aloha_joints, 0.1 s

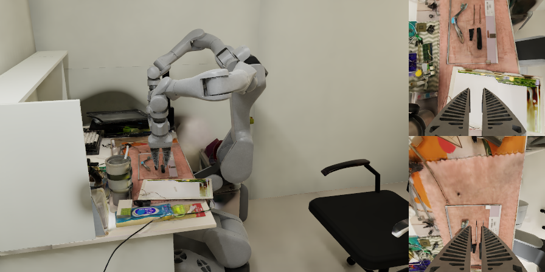R joints 57 -63 -161 -119 -136 21 -49, 154 -232 117, -2 30 -96, -100 -6 0, 20. L joints -34 73 127 -137 -45 53 -44, 119 172 116, 1 -26 -97, -100 -6 0, 27. Base. Camera 56 1697 805, -8 -94 -34, -100 9 0
[-0.596, 1.280, 2.209, -2.392, -0.786, 0.927, -0.776, 0.22, 1.001, -1.101, -2.804, -2.071, -2.374, 0.362, -0.858, 0.16, 0.000, 0.000, 0.000]

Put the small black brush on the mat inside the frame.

[-0.596, 1.280, 2.209, -2.392, -0.786, 0.927, -0.776, 0.23, 0.998, -1.117, -2.793, -2.072, -2.388, 0.369, -0.869, 0.18, 0.000, 0.000, 0.000]
